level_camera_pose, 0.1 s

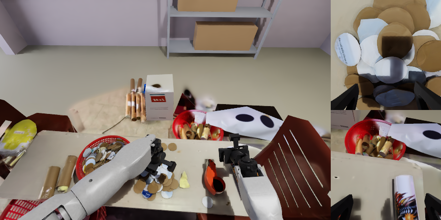R 332 740 428, 5 63 77, 99 -13 4, 89. L -40 812 359, 5 100 -6, -44 -3 -90, 68. Base. Camera 880, 1 73 69, 100 -1 0
R583685357505563577599487504089 L490703340505600494456497410068 B500500500

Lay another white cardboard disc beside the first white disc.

L488708339504600492457495410070
